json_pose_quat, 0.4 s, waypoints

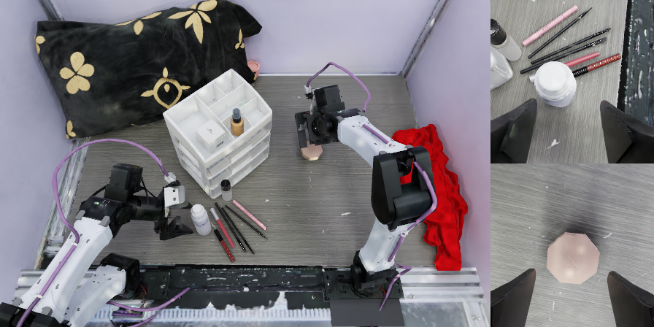R 410 -209 80, 53 11 -84, 20 -98 0, 73. L 144 143 131, 11 -86 -50, -99 -14 2, 63. Camera -174 -10 966, 49 1 -87, -1 -100 -1
{"right": {"position": [0.410, -0.209, 0.080], "rotation": [0.031, -0.955, -0.098, -0.280], "gripper": 0.073}, "left": {"position": [0.144, 0.143, 0.131], "rotation": [0.336, 0.656, -0.565, 0.372], "gripper": 0.063}}

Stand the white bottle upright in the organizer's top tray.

{"right": {"position": [0.349, -0.131, 0.110], "rotation": [0.128, -0.890, -0.153, -0.410], "gripper": 0.056}, "left": {"position": [0.160, 0.127, 0.114], "rotation": [0.317, 0.666, -0.551, 0.390], "gripper": 0.064}}
